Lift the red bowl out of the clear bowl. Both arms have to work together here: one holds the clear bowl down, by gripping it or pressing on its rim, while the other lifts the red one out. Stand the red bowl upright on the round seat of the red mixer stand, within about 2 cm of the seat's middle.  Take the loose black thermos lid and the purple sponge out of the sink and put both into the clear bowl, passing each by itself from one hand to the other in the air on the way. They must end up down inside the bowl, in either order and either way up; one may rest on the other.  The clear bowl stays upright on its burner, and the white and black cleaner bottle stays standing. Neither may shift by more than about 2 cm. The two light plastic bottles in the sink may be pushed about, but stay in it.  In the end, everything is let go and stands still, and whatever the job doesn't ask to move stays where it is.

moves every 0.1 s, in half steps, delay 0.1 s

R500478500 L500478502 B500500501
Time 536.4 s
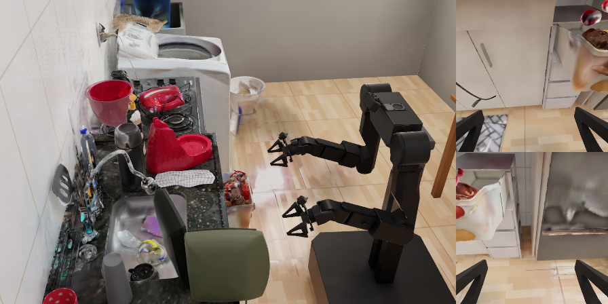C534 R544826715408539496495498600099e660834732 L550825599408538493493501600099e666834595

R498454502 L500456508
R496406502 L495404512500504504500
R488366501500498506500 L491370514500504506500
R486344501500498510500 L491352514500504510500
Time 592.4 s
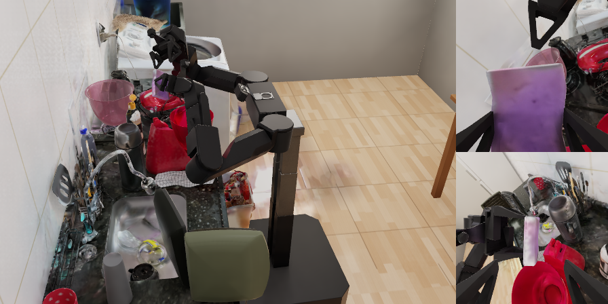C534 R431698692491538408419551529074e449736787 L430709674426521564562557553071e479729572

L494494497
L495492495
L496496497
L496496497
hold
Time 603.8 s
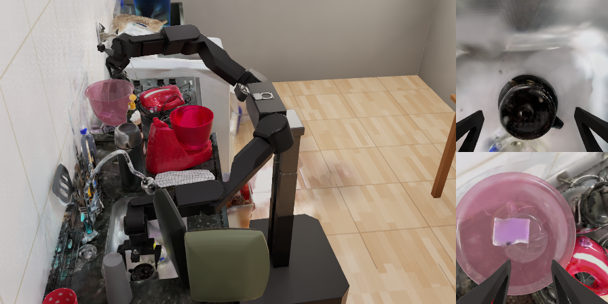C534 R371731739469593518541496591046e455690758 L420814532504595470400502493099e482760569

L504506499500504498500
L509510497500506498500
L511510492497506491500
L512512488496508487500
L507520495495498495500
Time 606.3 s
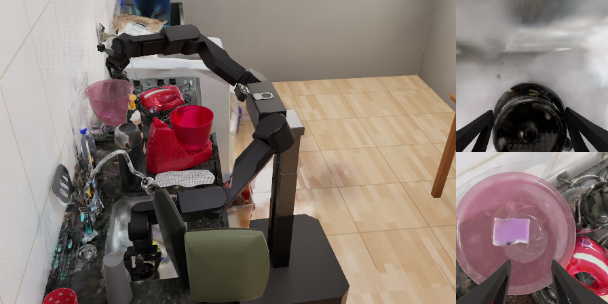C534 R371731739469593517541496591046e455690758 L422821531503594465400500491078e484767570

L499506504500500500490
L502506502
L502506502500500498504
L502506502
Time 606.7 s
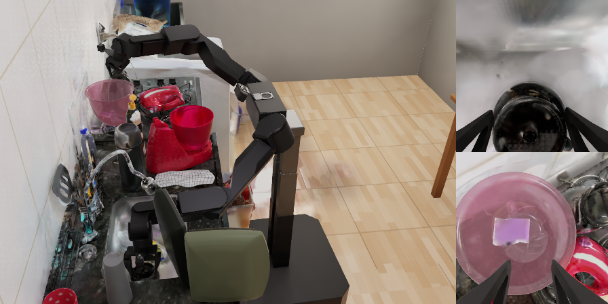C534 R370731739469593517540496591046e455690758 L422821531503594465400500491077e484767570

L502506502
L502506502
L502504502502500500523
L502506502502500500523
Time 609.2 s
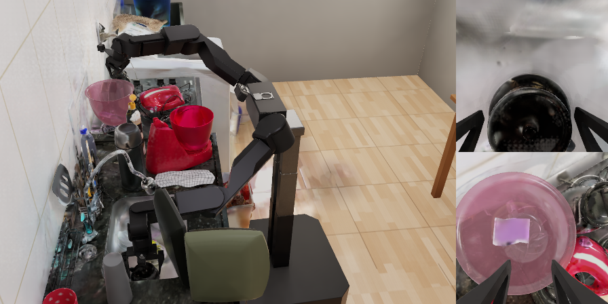C534 R371731739469593517540496591046e455690758 L422824534506594467402500483091e481769573

L500502500500500500480
L500502500500500500480
L500502500500500500480
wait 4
R507496491498494502500 L499494496
R515492484493488503500 L497488493502502500490
R529480470485478506500 L490470486503506505490
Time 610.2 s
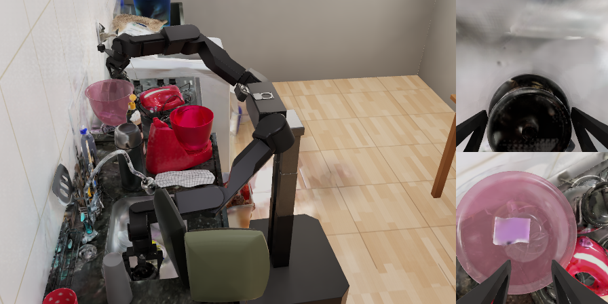C534 R372730738468593515537498593046e457690761 L421823535506595468401500483091e481768572

R538472464480470509500 L485454479503508509490
R545468459478466511500 L479436480500510514490
R545472457478466509500 L471430489501512518490
R546476455480466509500 L463426504501514520490
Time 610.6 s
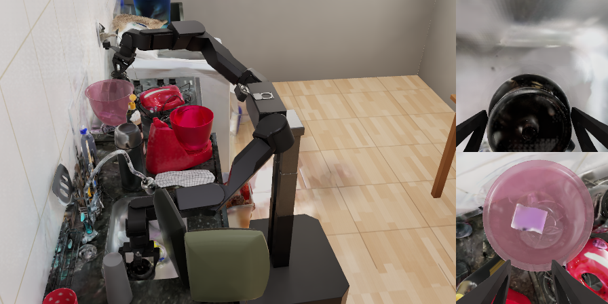C534 R380724729460591491514516598046e462691773 L416812532495595470401492490091e482763570

R548476455480468509500 L464422508503512519490
R550472455480468509512 L468420507503510517490
R549470457480468511512 L476418498502506514490e504466490
R551472458480468513515 L480422501504504513490
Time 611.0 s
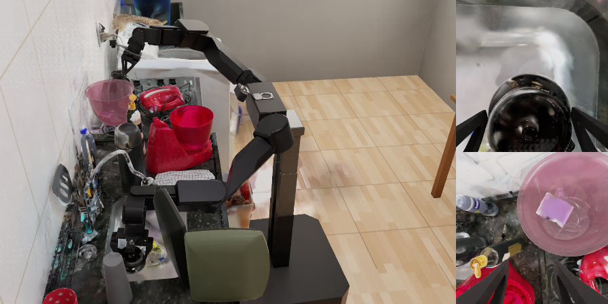C534 R389718720458585468491531595058e465695783 L410798534484595474402482495091e482756568

R553476460480468513509e501548547 L479426505504504513490
R553480460482468511513e491556541 L477422504504504515490
R549492457480466509509 L480424501504504513490
R549496459483468507507 L482424501504506513490
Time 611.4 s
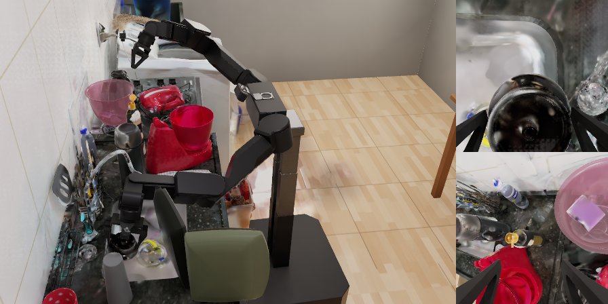C534 R400711712460575447466541585073e466702791 L405783536474594477404473498091e482749568

R550488463480470509500 L484426497504504511490
R553484462480470511500e480562521 L486430498504506511490
R552490464482470511500e471572516 L486428496503508509490
R551494460480468511500 L486428498501514508490e506440499
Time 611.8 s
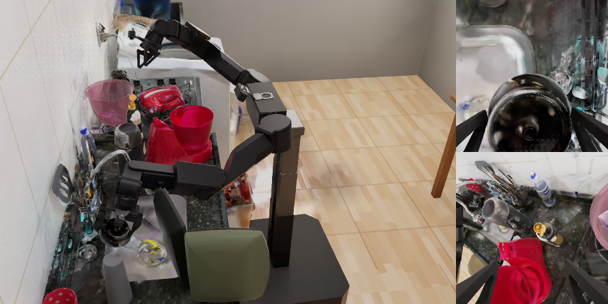C534 R410705705466564431447548570074e465709795 L402771536467592481406467502091e481741568

R554488464480470511500 L488426496501514508490e511438498
R556484468480470511500 L500420486491516507490
R554486468480470511500e465570492 L507426483493516507490
R550492467481474507500e452578482 L510430487489520506490
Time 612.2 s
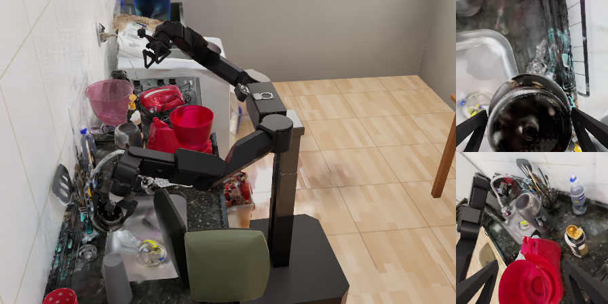C534 R421700699476551417430550551074e461718796 L399756537460590485409462515091e483731568

R552492456479470507500 L507424495487524508490
R547496459485474508500 L508420503484528510490e539458482
R535496473487482506500e466548472 L511420506482528509490e544458479
R517504484494490501500e464548470 L522418503476528510490
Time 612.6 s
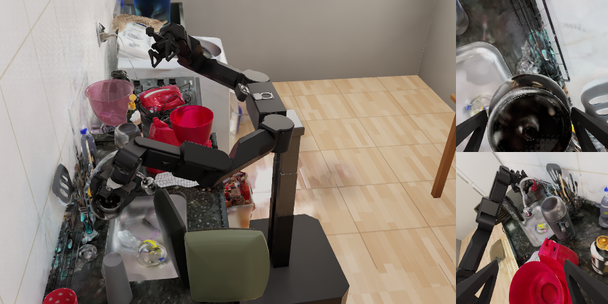C534 R430696694487539409420550533074e456727793 L400742538452587485416460536091e488725565

R509510481496492499500 L520426511480530511490
R502508490 L521430520480532513490
R497508495 L523428524479532515490
R497510495e479528478 L526430530477532515490e558476477
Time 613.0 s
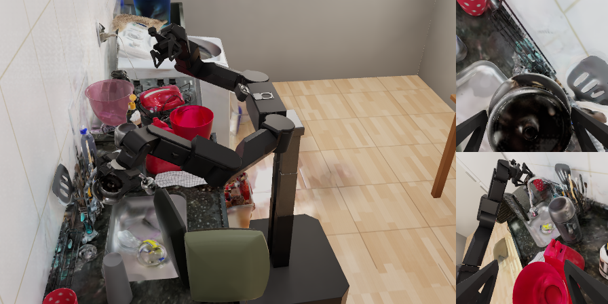C534 R431696692489538408419551530074e452732790 L403728541442580484429460558091e497721561

R495510495e477532476 L527430535479532515490e558472479
R502510488498496498500 L533432532473528514490
R499510496 L530444539477528517490
R498506502 L528450551479530517490
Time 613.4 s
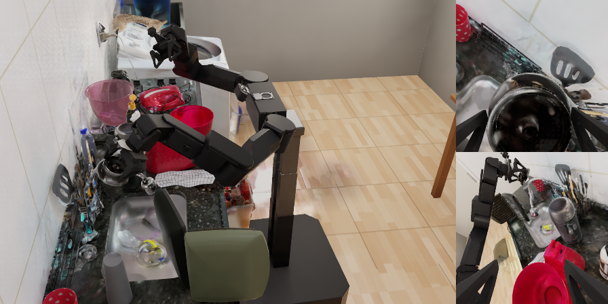C534 R431697692489537408419551530074e451734788 L407716547431571486447464577091e506719558

R498504502 L529446557479530517490
Re490516486 L528452565479530517490e543494486
Re488516486 L526460569479528517490e540494488
R503500494 L526474567477524517490
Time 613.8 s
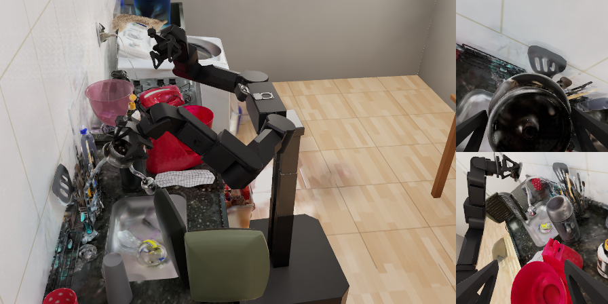C534 R431698692490538408419551530074e450735788 L411705559420560491468470590091e512719555

L521488574479524515490
L518496580480524513490
L517498582482524513490
L515508583482522511490
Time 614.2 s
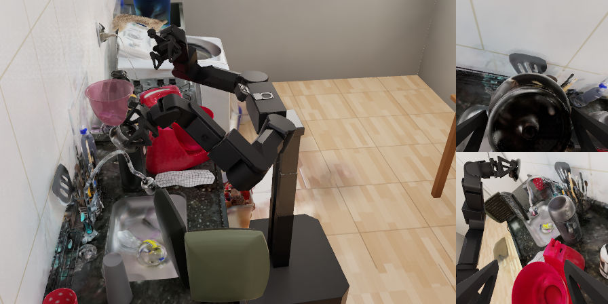C534 R431697692489538408419551530074e449736787 L414700573413549496484481597091e516720554

L516510579482520509490
L514510579482520509490
L513510581484522512490
L513514583484522512490
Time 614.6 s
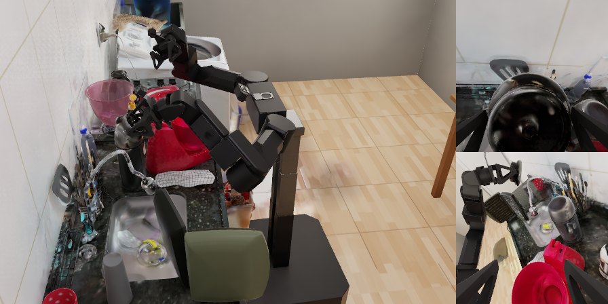C534 R431697692489538408419551530074e449736787 L416700587409541502498491600091e515721553

L513514583482520509490
L513514581482520509490
L513512587482522509490
L513516587483522507490
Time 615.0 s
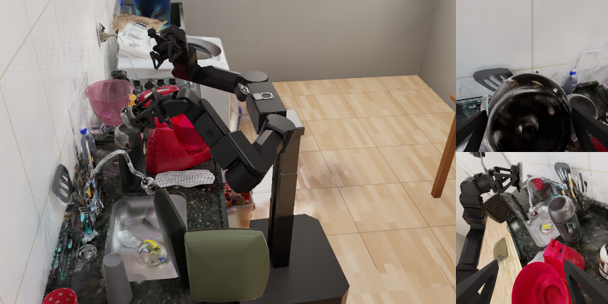C534 R431697692489538408419551530074e449736787 L418701603406533510512504599091e513722554

L513514587483522507490e468512507
L513514585481522507490e466512509
L514518589483524505490
L517512584482522509490
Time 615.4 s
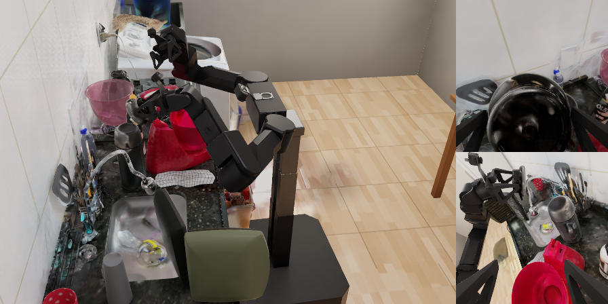C534 R431697692489538408419551530074e449736787 L419701617406530518523515596091e508722556

L517512582482522509490
L515516581483522505490
L515516583483522505490
L517514584483522507490
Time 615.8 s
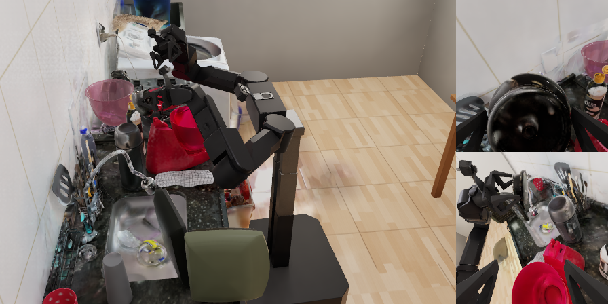C534 R431697692489538408419551530074e449736787 L421701631407526528534527590091e502721558

L519516582481522507490e460500520
L520514580481520507490e460500522
L521514582485522506490
L522516580483522505490
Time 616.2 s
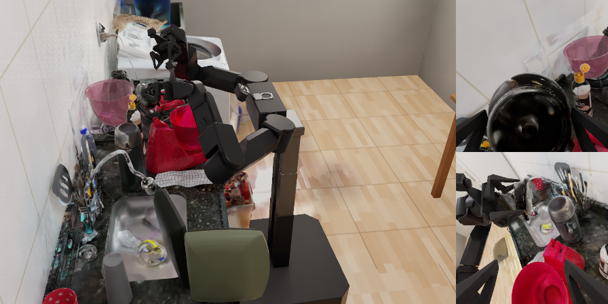C534 R431697692489538408419551530074e449736787 L424702647410524537544540581091e495719563

L520514576483522505490
L520514578483522505490
L521510572483518507490
L518506550487514504490
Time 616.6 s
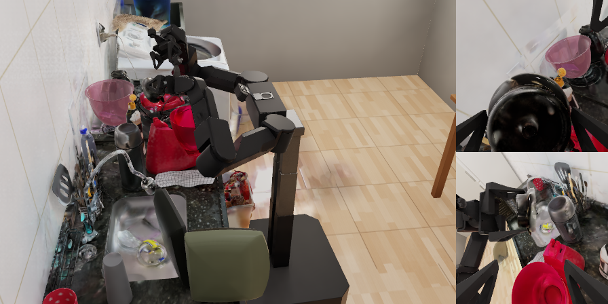C534 R431697692489538408419551530074e449736787 L427703662415525547553551568091e489717568

L516508541489512502490e479500517
L511508534491510503490e479502517
L512506538493510503490
L509510530494508501490
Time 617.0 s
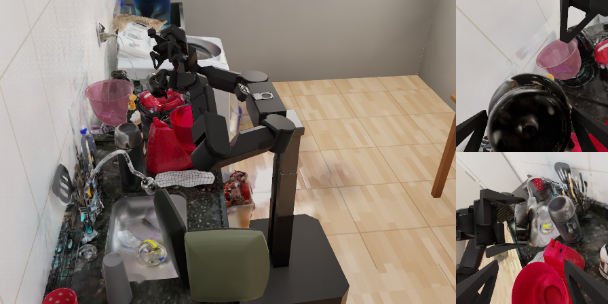C534 R431697692489538408419551530074e449736787 L430704669418526551556556561091e485715572

L505508517496506501490
L504508515496504501490
L504508515496504499490
L505510517496504499490
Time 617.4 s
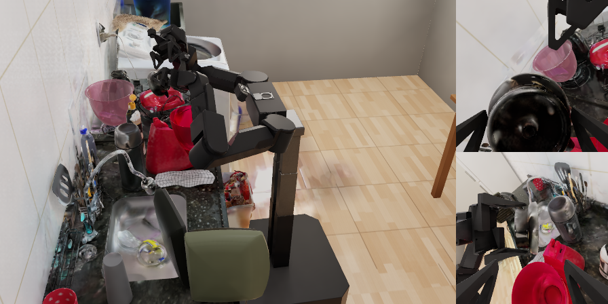C534 R431697692489538408419551530074e449736787 L431704672419525553557558559091e483714573

L504508515496504499490
L504506515494504501490
L502506512
L501502506
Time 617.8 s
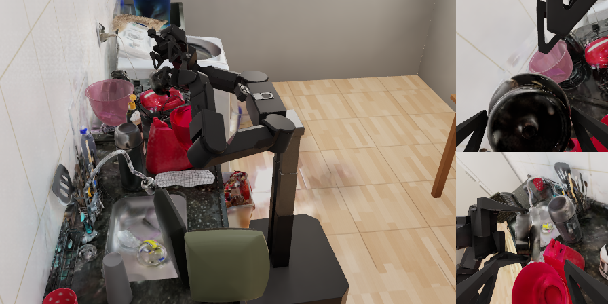C534 R431697692489538408419551530074e449736787 L431704675420526554558560556091e482714575

hold
hold
hold
hold
hold
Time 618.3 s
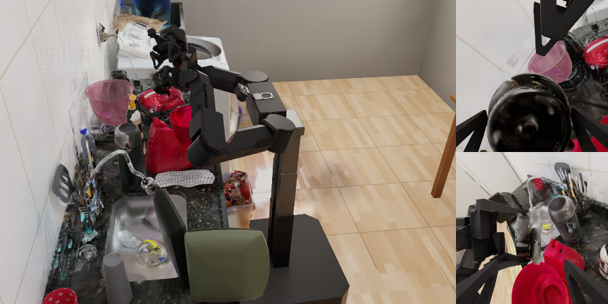C534 R431697692489538408419551530074e449736786 L431705675420526554558560556091e482713575

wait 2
R498506489
R498510477
R497520455
R495528441
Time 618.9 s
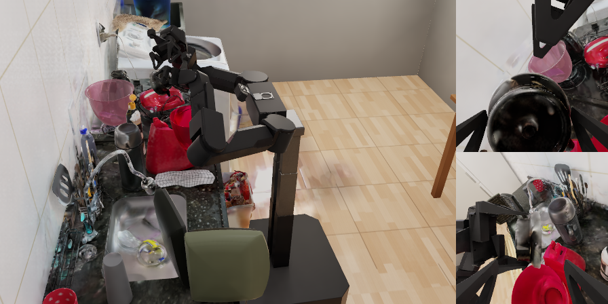C534 R430698688488537408419551530074e447736784 L431705675420526554558560555091e482713575

R498532439502496498494
R498528447502498498494
R497518467
R499514480e489510480
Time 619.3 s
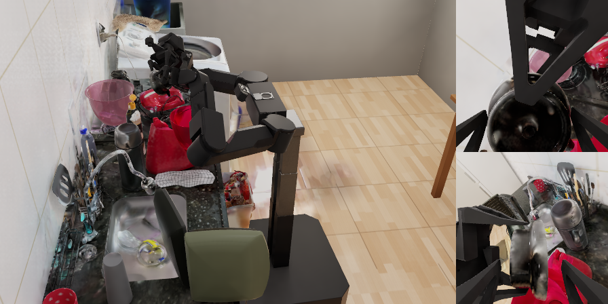C534 R429702678489538408419550530068e444738777 L431705675420526554558560555091e482713575

R498510489500500498460e494510489
R503506492500498498460
R502498500500500500460
R497498504500500500461
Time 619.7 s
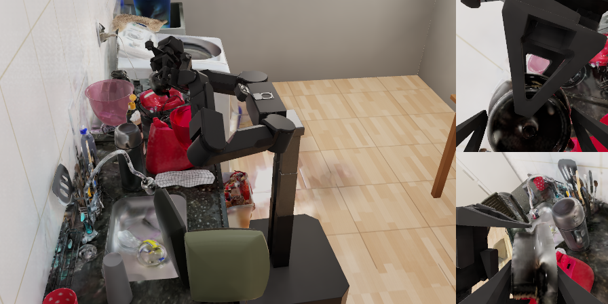C534 R430704676490538408419550530040e443738776 L431706675420528554558560555091e482713575

R495498503500500500461
R495498503500502498462
R497498504 L502498500500502500514
R497498504 L502498500500502500510
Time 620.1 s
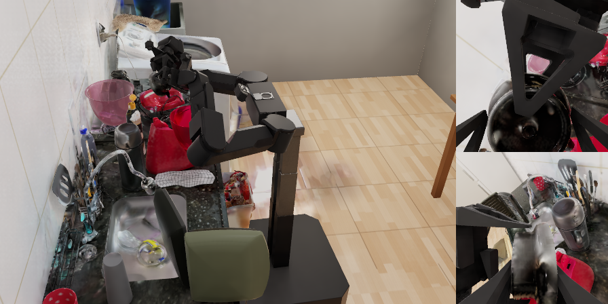C534 R430704676490538408419551530040e443738776 L431706675420528554558560555091e482713575

R497500504 L500498500502500500509
R495498503 L496504499
R497500504 L498506500
L498506500
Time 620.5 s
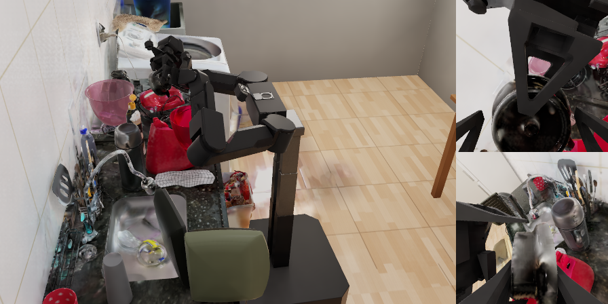C534 R429704677490538408420551530040e443738776 L431705675420526554558560556099e482713575

L498506500
L509500493
L518494487
R489500508502504498490 L537484471
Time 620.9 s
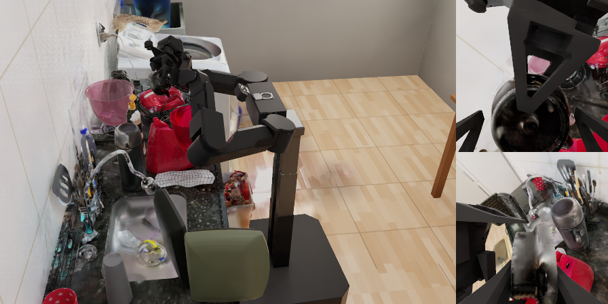C534 R429704677490538408420551530040e443738777 L433704673421528554559558556099e485713573

R477498519505510495490 L556474464
R458494536508520489490 L563470461499502506500
R448488546508524489490 L562474465
R443488552508526489490 L558476465
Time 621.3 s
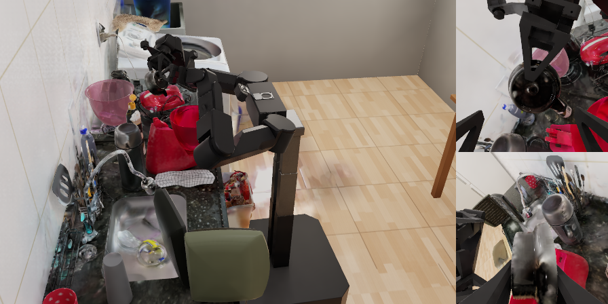C534 R423704682485544411427556540040e445735779 L442700667421528554559559556099e491713568

R439494553508528487490 L558474467
R439494551508528487490 L547480473e527508480
R439494551508528487490 L536484479e519508485
R441498553508526487490e526456524 L523496494
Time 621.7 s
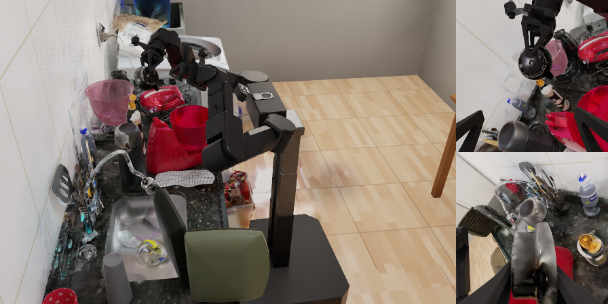C534 R412705692474552418442560556040e448729784 L450695661420526554558560556099e497713564

R441500553508528487490e528454525 L513502494
R440502559508530485490 L508504499
R443504552508526485490 L506504499
R442510549508528487490 L506504501
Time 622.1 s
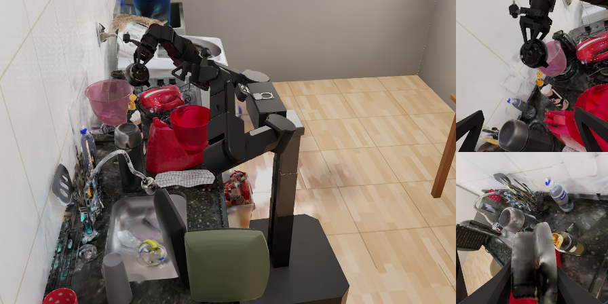C534 R401707702467560427460561568040e452723787 L451695661420527554558560556099e498714563

R441510551506530487490 L506504499
R445514554506528485490e519462507 L506504501
R443516552508528485490e520458503 L504502499
R445520556510530485490
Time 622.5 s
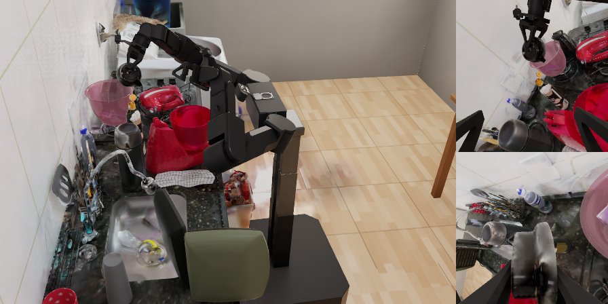C534 R390711712462568437481561577040e454718787 L452695661420527554558560555099e498714563

R443524552508530487490
R446530544508528485490
R449530542510526485490e503466480
R452528535510526485490e500462474
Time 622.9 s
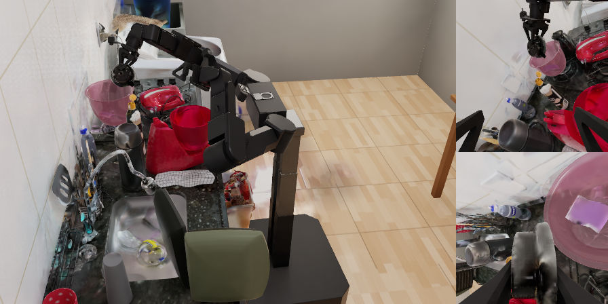C534 R378719724458577451507556583040e455713785 L452695661420527554558560555099e498714563

R454528533510526485490
R455536529510526485490
R455544531511526483490
R459548526511524483490
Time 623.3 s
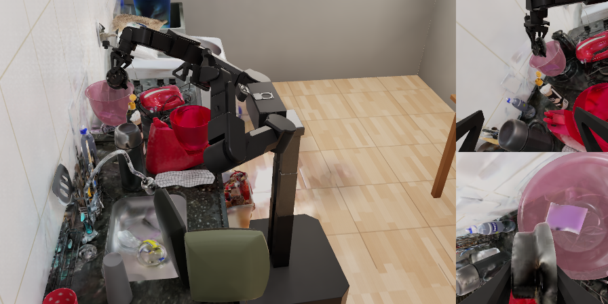C534 R370727732460584463528549582040e453709780 L452695661420527554558560555099e498714563

R461556526511526483490e485482455
R469564519511522482490e483486455
R474564520515522482490
R480556511510520485490
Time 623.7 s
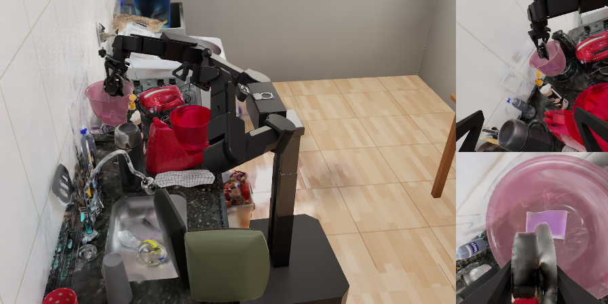C534 R365738737466590474547540579040e450709773 L452695661420527554558560555099e498714563

R485570504510516485490
R488580502510510487490
R490576498508506489490
R495556493505504495490
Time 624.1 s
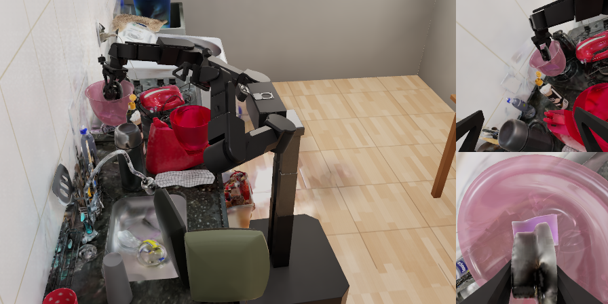C534 R363750739471594481556533576040e447712770 L452695661420527554558560555099e498714563

R496546489
R499538484
R503530482
R503518484
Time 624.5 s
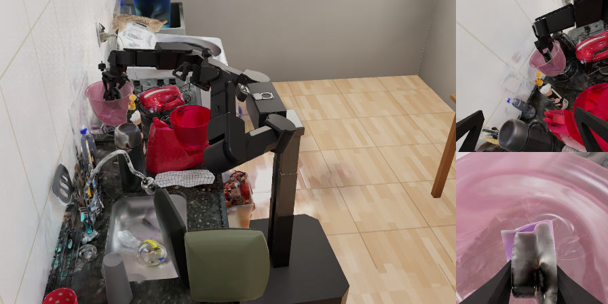C534 R362756739471594483557532576040e446715770 L452695661420527554558560555099e498714563

R502512486
R502510490500496500518
R502510490500496500518
R504510490500496500516
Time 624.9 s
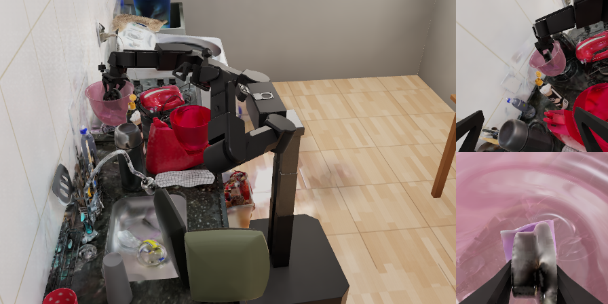C534 R362756739470594482557532576053e445715770 L452695661420527554558560555099e498714563

R503510492
R505510493
R503506494
R506488499
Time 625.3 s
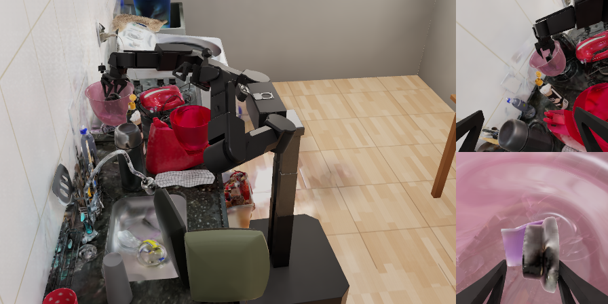C534 R363757738471594482556532577056e445715770 L452695661420527554558560555099e498714563

R508476503
R509460507
R511448510
R513430510509496509500
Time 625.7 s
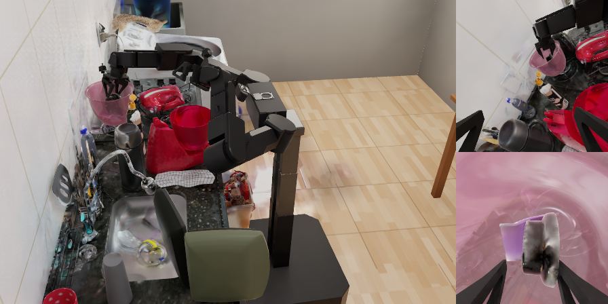C534 R365754738473594480556532577056e446713771 L452695661420527554558560555099e498714563

R515428506514492514500
R515430504516490517500
R516436503516490517500e529450507
R514446502514492514500e528452502
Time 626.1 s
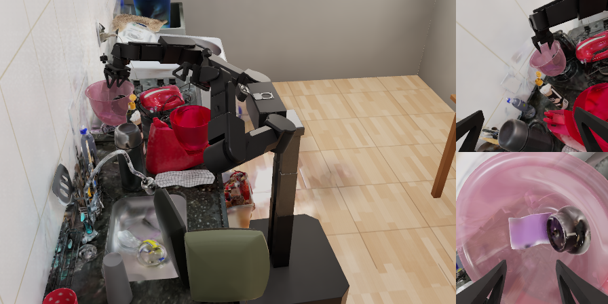C534 R367743738466593487549530582056e450707772 L452695661420527554558560555099e498714563

R510460504511494508500
R508468503509496507500
R508472503507496507500
R508464501507494509500
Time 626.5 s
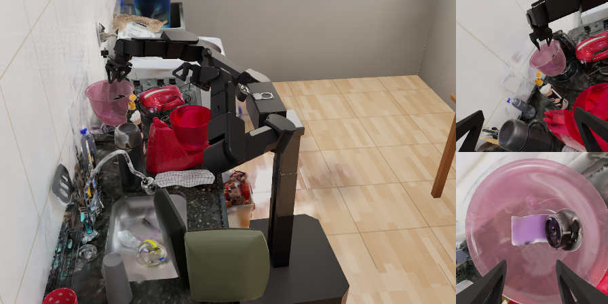C534 R369738738464593489544527586056e453702773 L452695661420527554558560555099e498714563

R505464507507498509500
R505470507507498507500
R503476505507498505500
R503474505507498507500
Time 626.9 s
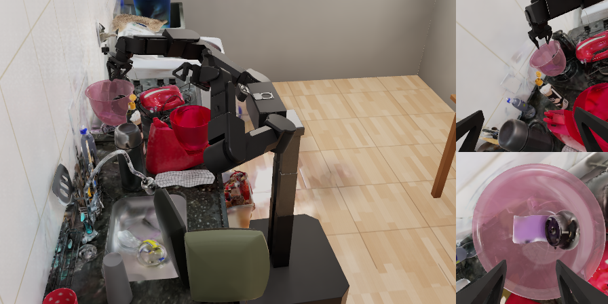C534 R370735738461592491542526587056e454700773 L452695661420527554558560555099e498714563

R503472505507498509500
R504474503505498507500
R503480507e512482498
R501484508
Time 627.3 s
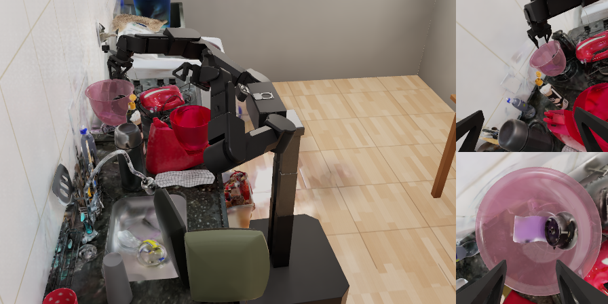C534 R370733738459591493540525588056e455699773 L452695661420527554558560555099e498714563

R501484504
R500484502
R500486502
R500488502
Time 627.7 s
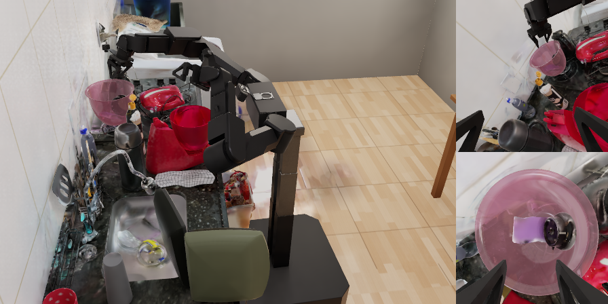C534 R371732738459591493540525588056e456698773 L452695661420527554558560555099e498714563

R500494500
hold
hold
hold
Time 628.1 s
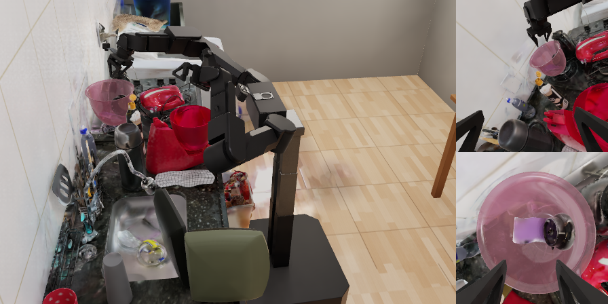C534 R371731739459591493540525588056e456697773 L452695661420527554558560555099e498714563

hold
hold
hold
hold
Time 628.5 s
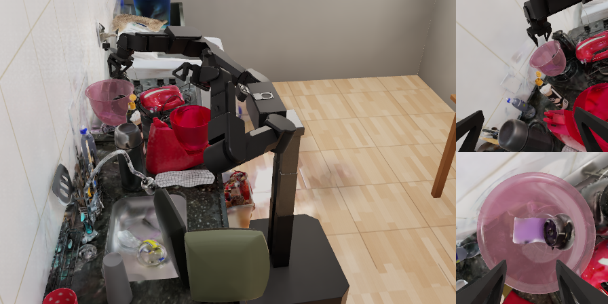C534 R371731739458591493540525588056e456697773 L452695661420527554558560555099e498714563

hold
hold
hold
hold
